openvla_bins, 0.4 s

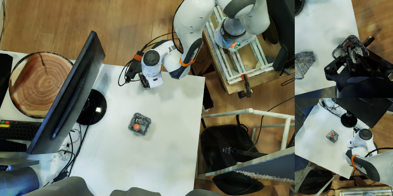R 20 -103 1480, 1 18 98, 44 -88 15, 21. Camera 1529, 0 -18 -98

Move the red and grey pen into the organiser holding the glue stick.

133 132 130 130 129 132 61
